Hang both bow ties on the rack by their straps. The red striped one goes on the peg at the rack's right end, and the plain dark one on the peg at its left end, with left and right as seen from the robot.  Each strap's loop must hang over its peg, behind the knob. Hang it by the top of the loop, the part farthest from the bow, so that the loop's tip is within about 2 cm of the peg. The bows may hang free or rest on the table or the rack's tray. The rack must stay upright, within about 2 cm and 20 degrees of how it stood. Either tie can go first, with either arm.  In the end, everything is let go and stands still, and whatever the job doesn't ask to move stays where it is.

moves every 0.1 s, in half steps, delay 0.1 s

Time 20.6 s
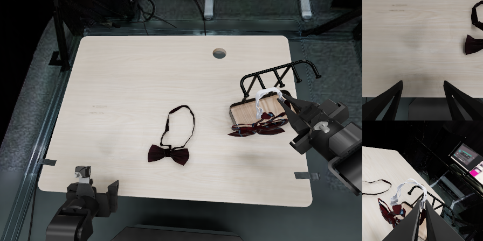C567 R545601306454527584569452554009e616580206 L435658272503576565600501495074e399643176

R565516500509498499492
R588526501508502496492
R578524505504506495492e508490469
R568522510506504496492e504500480
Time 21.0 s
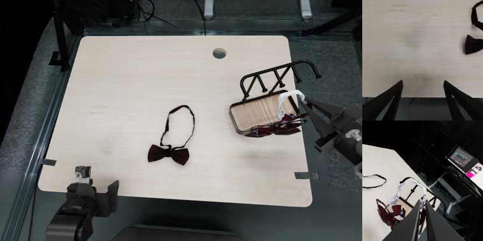C567 R557604306452523585568449552009e618576201 L435658272503576565600501495074e399643176

R566518509511500497492
R584530513508502496492
R571526508504504495492
R569526520506506496492
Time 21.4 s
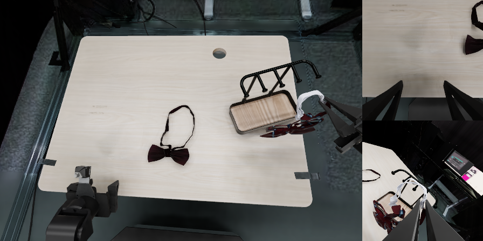C567 R567607308450517585567446550009e618575198 L435658272503576565600501495074e399643176

R560530528511498497492
R572536538511502497492
R555528533507504498492
R530514537507502498492
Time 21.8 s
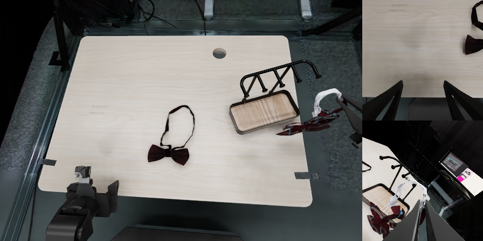C567 R579612312449511585566442547009e617578200 L435658272503576565600501495074e399643176

R512508540507500498492
R505512542506500500492
R504512533
R510506528
